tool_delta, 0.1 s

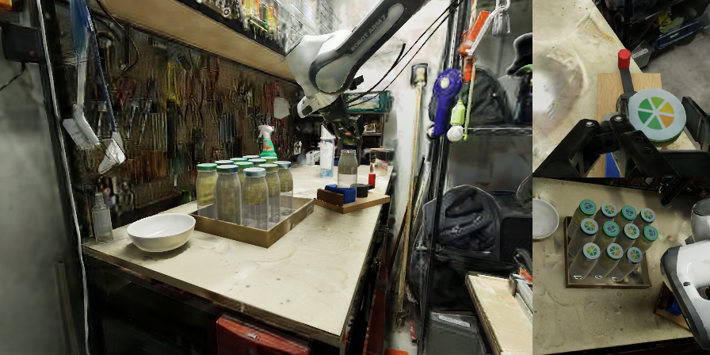R 274 51 847, 58 73 36, 53 -1 -85, 52. Camera 262, 0 19 98, 100 1 0

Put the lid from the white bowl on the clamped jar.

R499497506500501501460
